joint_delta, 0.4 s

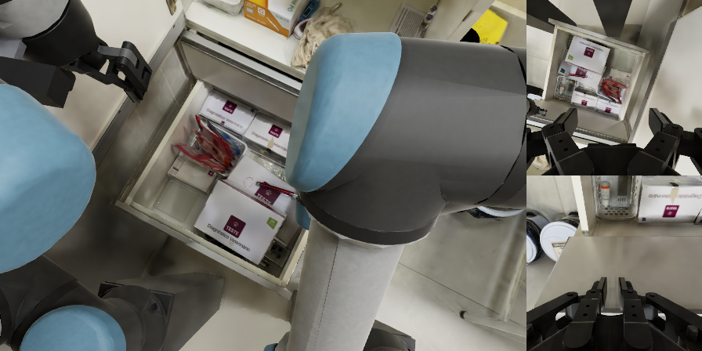R joints -176 -49 136 -206 -101 199, 489 -110 -63, 47 -16 -87, 31 95 -1, 15. L joints -204 -117 113 -86 -90 157, 327 229 341, 0 0 -100, 2 100 0, 79. Camera 151 2 758, 23 4 -97, 17 -99 0

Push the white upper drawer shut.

R491501483515503492499 L500500500500500500501
